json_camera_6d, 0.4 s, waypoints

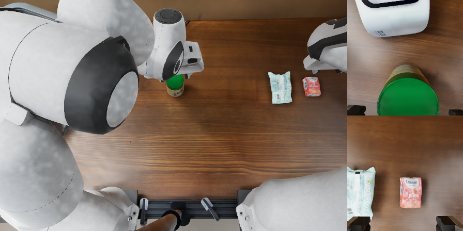R 514 -151 835, 2 31 95, 100 -3 -1, 63. L 2 -136 889, 6 41 91, 99 -13 0, 77. Camera 902, -2 -32 -95
{"right": {"position": [0.514, -0.151, 0.835], "rotation": [-0.029, -0.952, 0.306, 0.999, -0.034, -0.013], "gripper": 0.063}, "left": {"position": [0.002, -0.136, 0.889], "rotation": [-0.118, -0.903, 0.414, 0.991, -0.131, -0.001], "gripper": 0.077}}

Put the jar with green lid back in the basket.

{"right": {"position": [0.494, -0.150, 0.776], "rotation": [-0.027, -0.946, 0.324, 0.999, -0.032, -0.010], "gripper": 0.065}, "left": {"position": [0.005, -0.131, 0.905], "rotation": [-0.109, -0.909, 0.403, 0.992, -0.123, -0.011], "gripper": 0.078}}
